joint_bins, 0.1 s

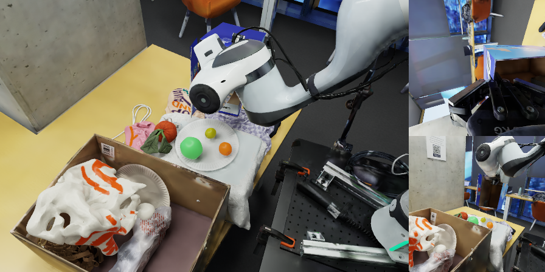R joints -33 13 42 -118 -82 94 42, 583 -182 489, 11 -95 -30, 5 30 -95, 7. Camera 371 536 1010, 26 -57 -78, -91 -41 0

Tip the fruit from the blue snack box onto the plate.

124 115 116 128 154 155 92 0
